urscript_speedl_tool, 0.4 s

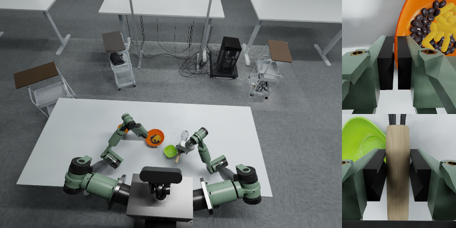R 95 1283 521, -18 96 19, 92 24 -31, 21. L -184 1330 661, 29 96 4, 96 -29 -5, 3. Camera 1391, 2 83 55, 100 -2 0

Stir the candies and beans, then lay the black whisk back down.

speedl(in_tool([-0.012, -0.213, -0.075, 0.68, -0.29, 0.83]), a=5) # right
rq_move(255) # right
speedl(in_tool([0.000, 0.000, 0.000, 0.00, 0.00, 0.00]), a=5) # left
rq_move(255) # left
